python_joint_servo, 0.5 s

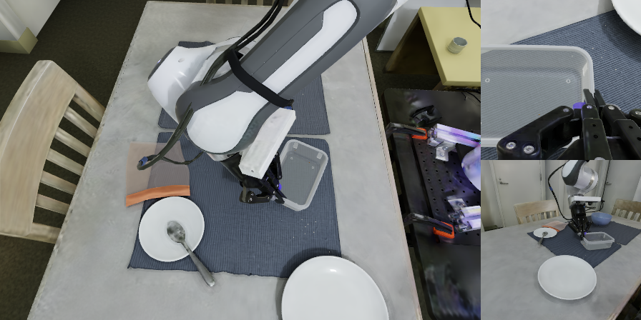R joints -6 43 9 -97 13 102 19, 494 100 52, -61 30 -74, 42 91 2, 5. Camera 560 297 595, 4 -46 -89, -100 -7 0
arm.servo_j([-0.106, 0.750, 0.165, -1.686, 0.224, 1.774, 0.339])
arm.gripper.move(0.005)

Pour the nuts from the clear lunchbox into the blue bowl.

arm.servo_j([-0.093, 0.790, 0.159, -1.636, 0.201, 1.760, 0.361])
arm.gripper.move(0.000)
